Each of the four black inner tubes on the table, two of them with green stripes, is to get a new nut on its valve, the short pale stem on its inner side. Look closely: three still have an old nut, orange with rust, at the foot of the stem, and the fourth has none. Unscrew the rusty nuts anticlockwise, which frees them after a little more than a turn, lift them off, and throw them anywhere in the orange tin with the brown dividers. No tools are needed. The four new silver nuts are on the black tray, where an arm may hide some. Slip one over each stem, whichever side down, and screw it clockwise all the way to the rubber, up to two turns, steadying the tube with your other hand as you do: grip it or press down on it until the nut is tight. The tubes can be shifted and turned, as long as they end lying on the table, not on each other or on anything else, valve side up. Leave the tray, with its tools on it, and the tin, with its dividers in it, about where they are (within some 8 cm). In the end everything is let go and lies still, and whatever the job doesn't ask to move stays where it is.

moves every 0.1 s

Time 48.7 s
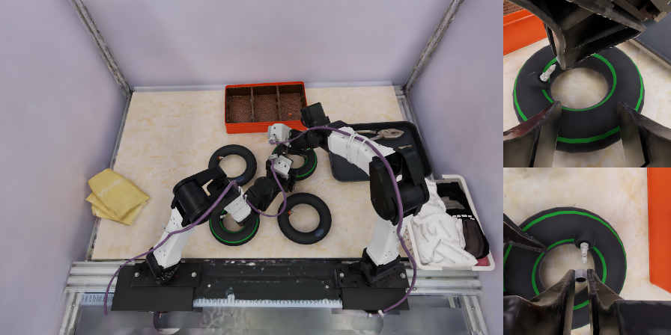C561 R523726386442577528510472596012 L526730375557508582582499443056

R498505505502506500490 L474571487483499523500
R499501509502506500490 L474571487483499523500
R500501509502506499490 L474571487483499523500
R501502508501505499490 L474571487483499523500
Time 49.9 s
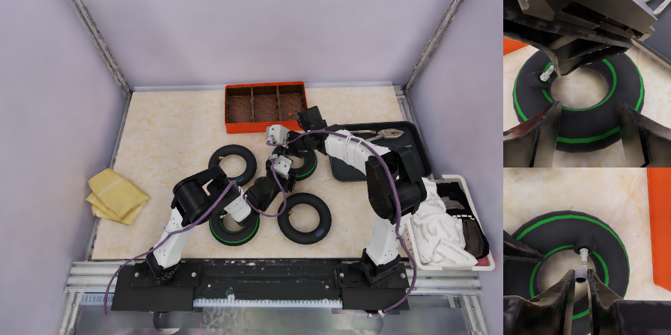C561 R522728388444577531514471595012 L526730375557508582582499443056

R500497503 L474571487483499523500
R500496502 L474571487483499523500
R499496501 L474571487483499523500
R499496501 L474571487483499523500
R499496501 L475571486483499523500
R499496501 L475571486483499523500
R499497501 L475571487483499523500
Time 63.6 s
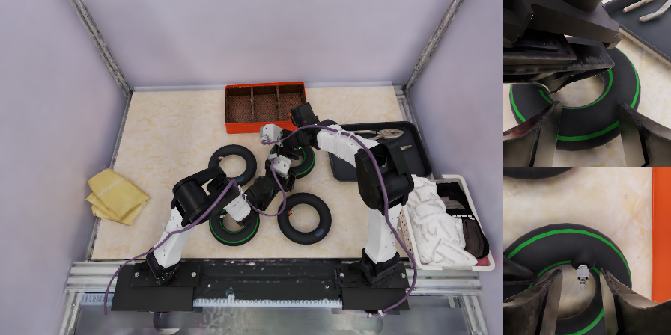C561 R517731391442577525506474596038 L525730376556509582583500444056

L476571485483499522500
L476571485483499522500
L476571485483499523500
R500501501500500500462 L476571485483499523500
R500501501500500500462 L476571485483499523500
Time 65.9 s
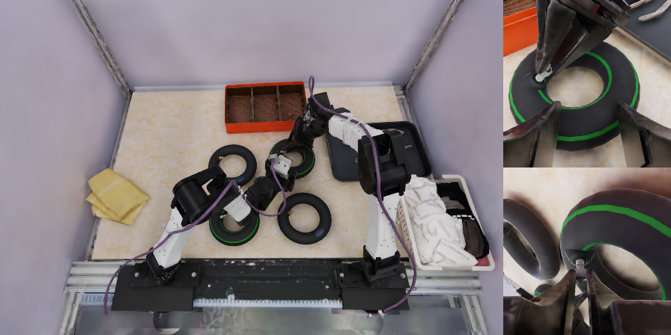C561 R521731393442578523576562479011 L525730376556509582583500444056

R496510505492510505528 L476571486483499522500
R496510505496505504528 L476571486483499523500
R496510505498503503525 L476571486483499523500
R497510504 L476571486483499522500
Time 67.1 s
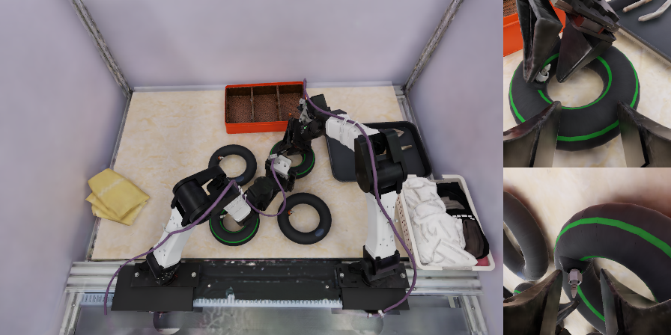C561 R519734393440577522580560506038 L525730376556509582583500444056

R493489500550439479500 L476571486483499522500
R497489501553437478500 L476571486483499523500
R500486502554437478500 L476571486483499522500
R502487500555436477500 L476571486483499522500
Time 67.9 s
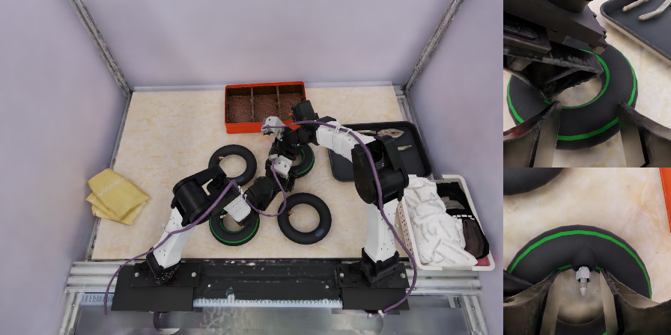C561 R517734391440577521520489597038 L525730376556509582582501443056

R501491501520478491500 L476571486482499521500
R499488501513488495500 L476570486482499521500
R498487502509493496500 L476570486482499521500
R498487502508495497500 L476570486482499521500
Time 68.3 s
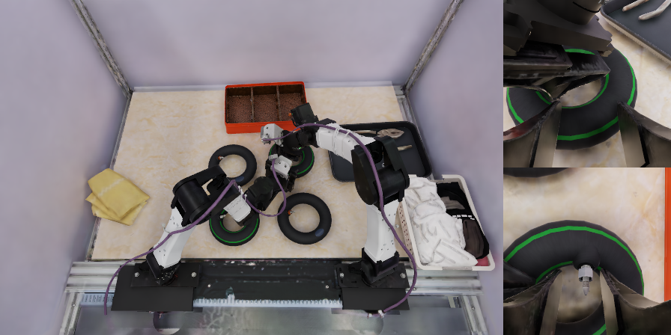C561 R517735391441578520507480598038 L525730376556509582582501443056

R498486502507496498500 L476570486482499521500
R498487502506497499500 L476570486482499521500
R499487502505499500500 L476570486482498521500
R500490502 L476570486482499521500
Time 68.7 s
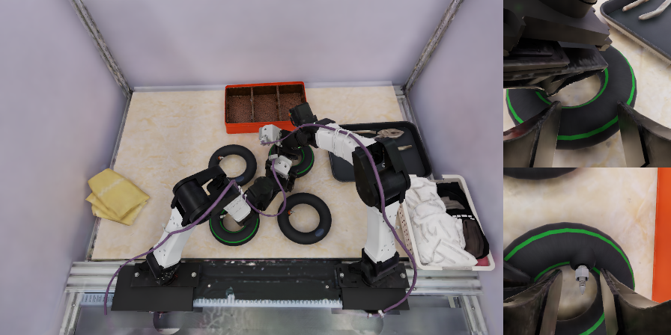C561 R516732392441578523503474596038 L525730376556509582582501443056

R501495500 L476570486482498521500
L476570486482499521500
R501504498 L476570486482498521500
R501504498 L476570486482498521500
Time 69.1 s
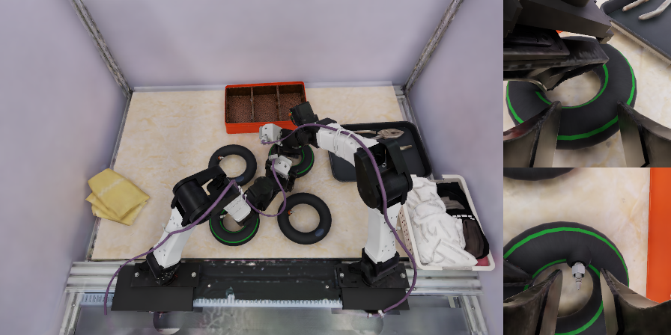C561 R517731392441577524503473596038 L525730376556509582582501443056

R500503499 L476571486482499521500
R500503499 L476570486482499521500
R500502499 L476570486482498521500
R500502499 L476570486482499521500
R500502499 L476570486482498521500
R500502499 L476570486482499521500
R500502499 L476570486482499521500
L476570486482498521500
R498502500499497500500 L476570486482499521500
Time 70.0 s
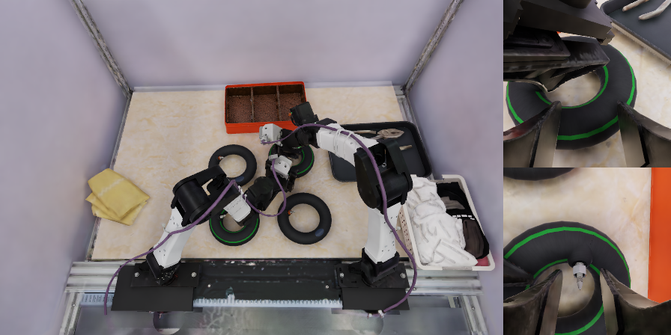C561 R517731392441577524504473596038 L525730376556509582582501443056

R497503499499494500500 L476570486482498521500
R496503499499493500500 L476570486482498521500
R496503499499493500500 L476570486482498521500
R496503500499494500462 L476570486482498521500
R496502501499495500462 L476570486482499521500
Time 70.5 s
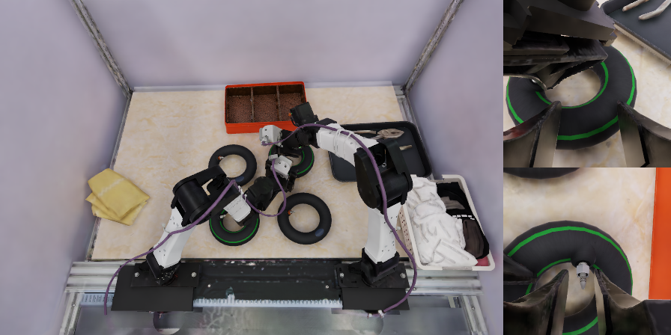C561 R517731391441578523501473596019 L525730376556509582582501443056

R496502502499496500475 L476570486482499521500
R496503501499496501490 L476570486482498521500
R496503501499497501490 L476570486482499521500
R496503501499497501490 L476570486482498521500
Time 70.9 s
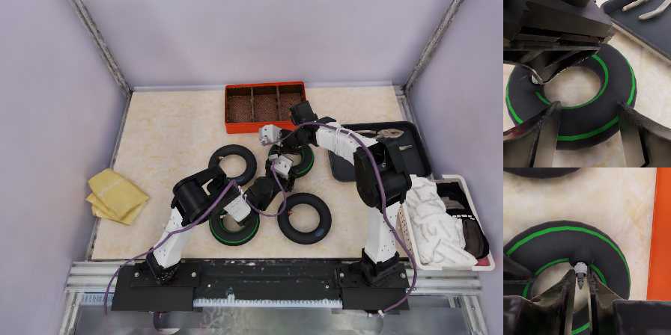C561 R516731391441578521499473596012 L525730376556509582582501443056

R496503501 L476570486482498521500
R496505501 L476570486482499521500
R499505502492510503490 L476570486482499521500
R500504503484521505490 L476570486482499521500
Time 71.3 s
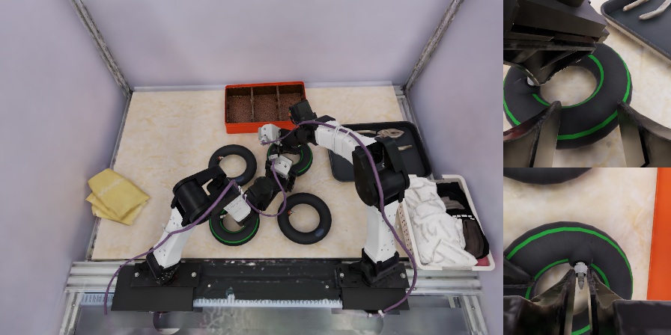C561 R515731391439577519500476597012 L525730376556509582582502443056

R502504505471537509490 L476570486482499521500
R504505506461549512490 L476571485482499521500
R505506506455558514490 L477570485482499521500
R507506507452562515490 L477570485482499521500
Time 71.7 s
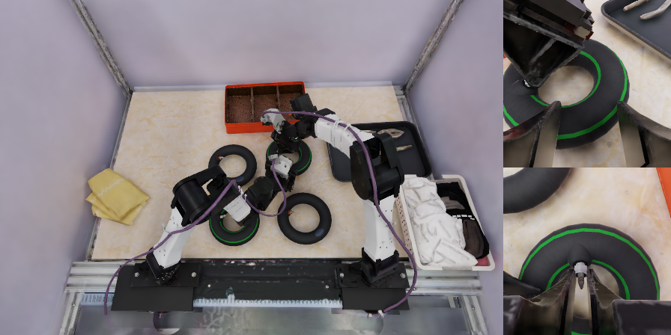C561 R515731392437576517539511591011 L525731376556509582583502444056

R508507507450564514490 L477570485482499521500
R510508507449565513490 L477570485482499521500
R510509506448566512490 L477570485482499521500
R511509506448566511490 L477570485482499521500
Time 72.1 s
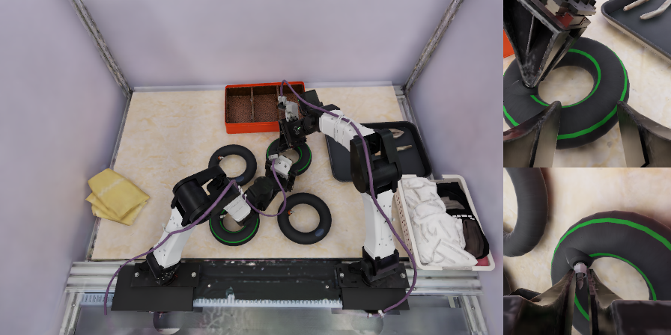C561 R515732393435575516573554542012 L525731376556509582583502444056

R511509505453560509490 L477570486482499521500
R511509504459554507490 L477570485482499521500
R510508504472538504490 L477570485482499521500
R509508504483526501490 L477570485482499521500
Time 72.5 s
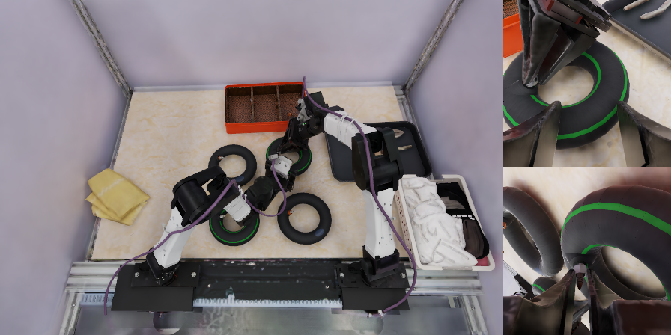C561 R516732393436575516574566487012 L525731376556509582583502444056

R509507504492515498528 L477570485482499521500
R508507504496510497528 L477570485482499521500
R508507504498508496526 L477570485482499521500
R509507503499507496500 L477570485482499521500
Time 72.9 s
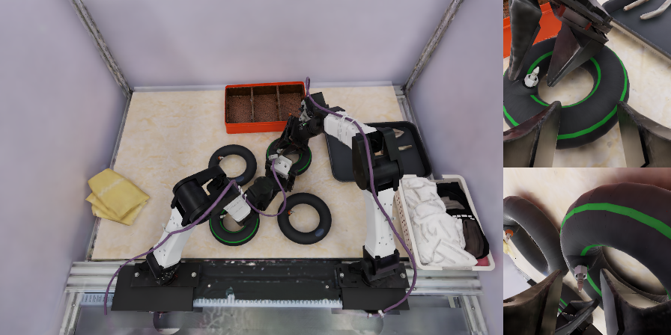C561 R516733394437575517572566478038 L525731376556509582583502444056

R509507502499505496500 L477570485482499521500
R507504502500504497500 L477570485482499521500
R504498503 L477570485482499521500
R498494500510490497500 L477570485482499521500
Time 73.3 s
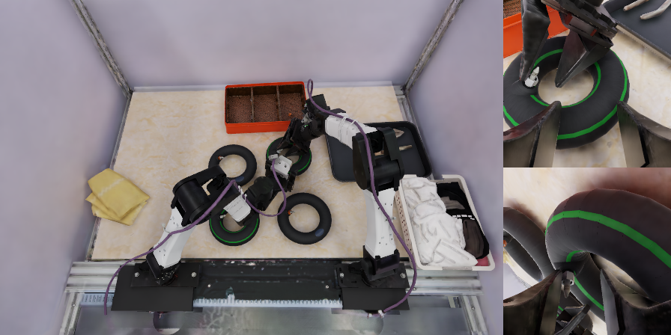C561 R518736394440578519573563474039 L525731376556509582583502444056

R494490497518479495500 L477570485482499521500
R492489497531462491500 L477570485482499521500
R493488497540450486500 L477570485482499521500
R493487495547441483500 L477570485482499521500
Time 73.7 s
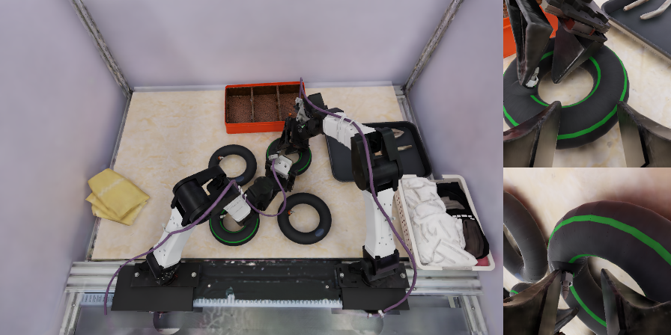C561 R518735395439577520578562502040 L525731376556509582583502444056

R494487493550437482500 L477570485482499521500
R495489490551435481500 L477570485482499521500
R495490490552434480500 L477570486482499520500
R496492489552433481500 L477570485482499521500
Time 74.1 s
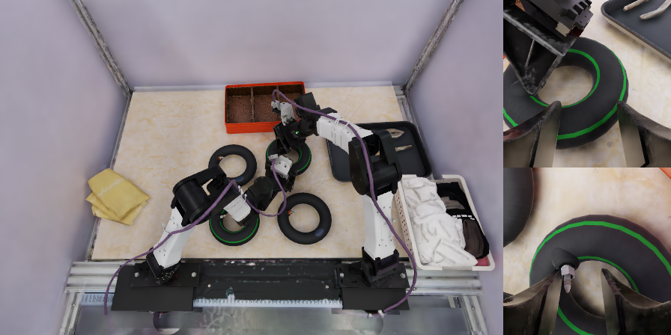C561 R516735393440578520562528573040 L525731376556509582583502444056

R496491490553433481500 L477570485482499520500
R496487496549440485495 L477570485482499520500
R495485499544446488495 L477570485482499520500
R492483503532462493500 L477570485482499520500
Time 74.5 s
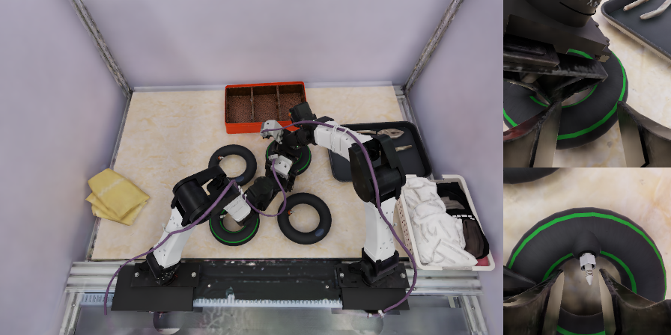C561 R517737390442580518515489598036 L525731376556509582582502444056

R492482505522475497500 L477570486482499520500
R492481505514485500500 L477570485482499520500
R492482502510490501500 L477570485482499520500
R492482500507493501500 L477570485482499520500
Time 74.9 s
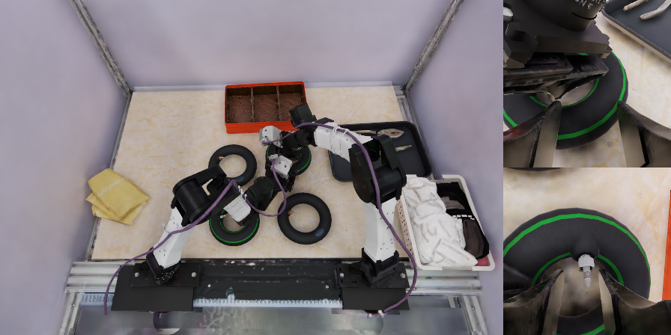C561 R517737391442579518502479598035 L525731376556509582582502444056

R492483499506495502500 L477570485482499520500
R493484499505496502500 L477570485482499520500
R495489499503497502500 L477570485482499520500
R497496499 L477570485482499520500
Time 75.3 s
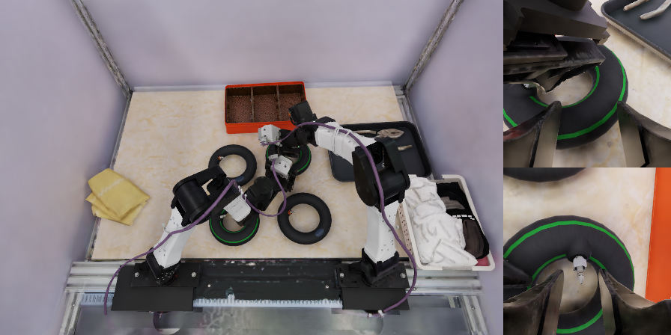C561 R516732392440578521498472596035 L525731376556509582582502444056

R499502498 L477570485482499520500
R499504498 L477570485482499520500
R499504498 L477570485482499520500
R499503498 L477570485482499520500
R499503498 L477570485482499520500
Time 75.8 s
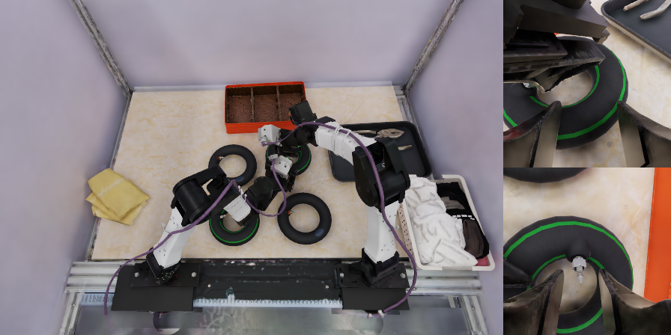C561 R515731392440577521498472596035 L525731376556509582582502444056

R500504498 L477570485482499520500
R500504499 L477570485482499520500
R500504499 L477570485482499520500
R501504499 L477570485482499520500
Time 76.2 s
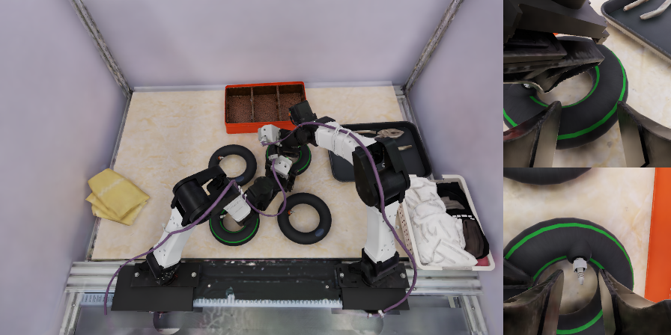C561 R515731392439577520497473596035 L525731376556509582582502444056

R501504500 L477570485482499520500
R501504499 L477570485482499520500
R501503499 L477570485482499520500
R501503500 L477570485482499520500
R501503500 L477570485482499520500
R501503500 L477570485482499520500
R501503499 L477570485482499520500
R499503499499496499500 L477570485482499520500
R496503499499491499500 L477570485482499520500
R494502499499487499500 L477570485482499520500
R491497501501483500500 L477570485482499520500
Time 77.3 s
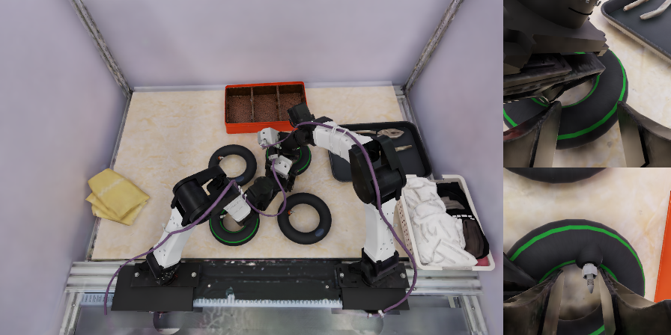C561 R514735390440578514491476597035 L525731376556509582582502444056

R492491503503486501500 L477570485482499520500
R494490501503490501500 L477570485482499520500
R496491500502494501500 L477570485482499520500
R496492500501496501500 L477570485482499520500
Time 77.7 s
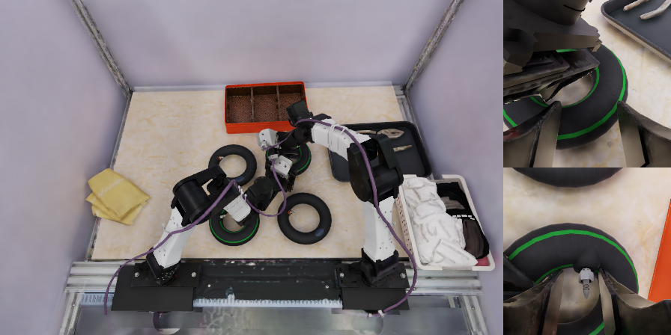C561 R513734391439578511483474595035 L525731376556509582582502444056

R497492501500497501500 L477570485482499520500
R497492501 L477570485482499520500
R497492502 L477570485482499520500
R498495502 L477570485482499520500
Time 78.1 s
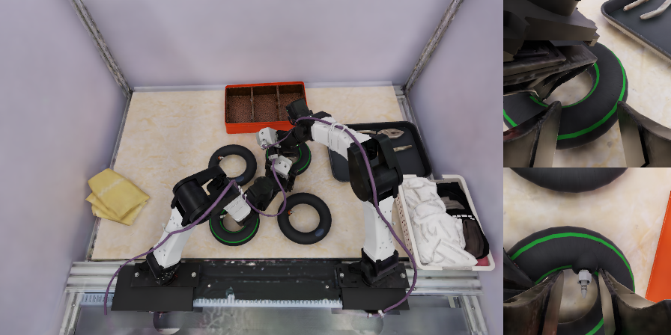C561 R513733390438578509482475595035 L525731376556509582582502444056

R500498501 L477570485482499520500
L477570485482499520500
L477570485482499520500
L477570485482499520500
R505494501 L482554489486499516500
R510489500 L488537493490499511500
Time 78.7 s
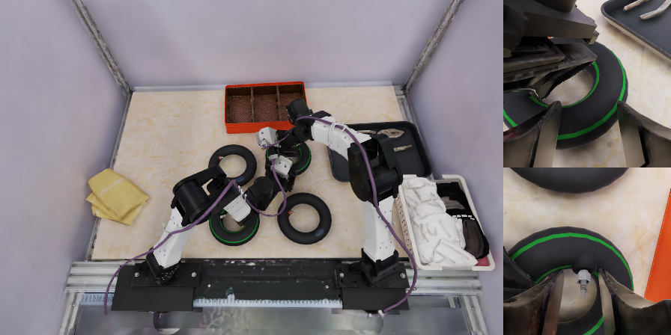C561 R512732390438578508481475595035 L525731376556509582582502444056

R520477498499503500500 L493521497495500506500
R529464498497505501500 L499506500499500502500
R537446498491512503500 L498500498
R541430498487518504500 L497494496
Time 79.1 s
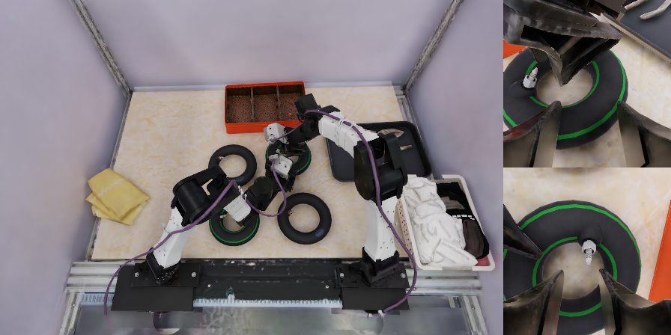C561 R521728391439579506487482597035 L525731376556509582582502443056

R530438499485520505500 L496479492498495502500
R519457495482521504500 L494463489497490502500
R502486489481518503511 L492442489497480501500
R490506488481515502511 L488425494498472499500
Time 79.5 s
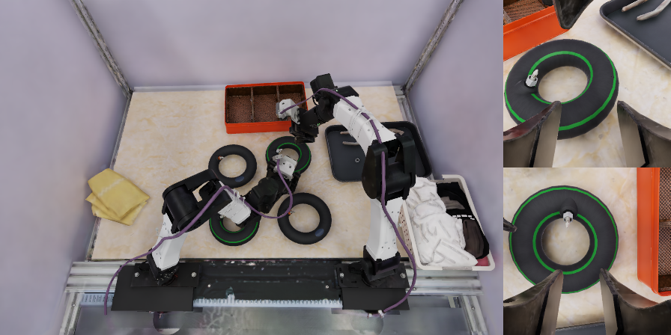C561 R527715394437577510505492600041 L525723371551512585585505448056

R487515490484512501509 L484450512498467498500
R486517493487510501500 L482480529497466498500
R489510495491508501500 L480514533496469500500
R492503498495506501500 L481534528495473502500
